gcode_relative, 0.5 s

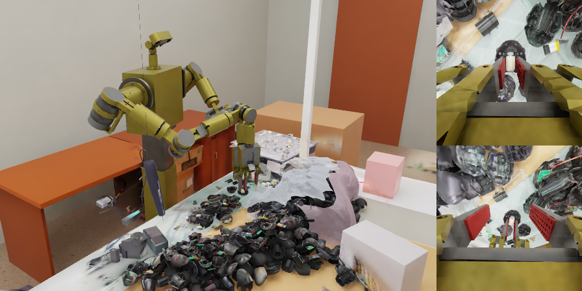R 518 -102 93, -4 16 -99, -81 -58 -6, 66. L 474 -43 36, 11 -21 -97, -88 -48 1, 18. Camera 941 -1679 874, -32 88 -34, 94 34 0

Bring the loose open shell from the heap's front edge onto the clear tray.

T1 G91 G1 X0.0 Y0.0 Z0.0 A0.0 B0.0 C0.0 S67.2
T2 G91 G1 X0.4 Y-0.2 Z-2.6 A0.0 B-0.2 C-0.1 S14.6
